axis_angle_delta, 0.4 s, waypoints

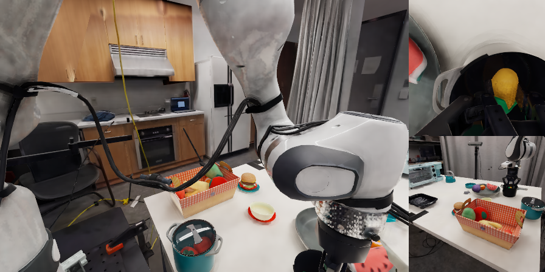R 447 -282 54, 0 1 -100, -100 -7 0, 31. Camera 120 -323 440, 60 76 -26, 78 -63 -3

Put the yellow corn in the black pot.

position: 0.1 0.0 0.0; rotation: -0.21 -0.97 0.16 0.4; gripper: 4.5
